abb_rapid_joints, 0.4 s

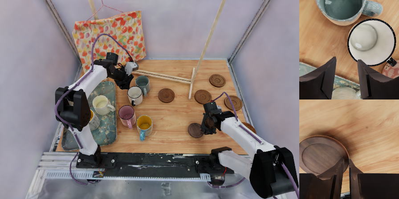R joints 13 63 29 -41 9 31, 169 -276 34, 28 -9 -95, -34 -94 -1, 10. L joints -12 107 88 -45 25 41, 412 167 136, 31 -50 -81, -85 -53 0, 38. Camera -117 12 856, 51 2 -86, 2 -100 -2
T_ROB_R: MoveAbsJ [12.7,63.3,29.1,-40.6,8.9,31.2], vmax, fine, tool0;
T_ROB_R: g_MoveTo 10.2;
T_ROB_L: MoveAbsJ [-11.9,107.5,88.4,-44.5,24.8,40.8], vmax, fine, tool0;
T_ROB_L: g_MoveTo 37.6;

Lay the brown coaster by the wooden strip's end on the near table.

T_ROB_R: MoveAbsJ [12.7,65.6,26.1,-35.4,9.2,31.0], vmax, fine, tool0;
T_ROB_R: g_MoveTo 0.0;
T_ROB_L: MoveAbsJ [-15.9,114.5,88.9,-38.4,20.1,36.7], vmax, fine, tool0;
T_ROB_L: g_MoveTo 36.6;
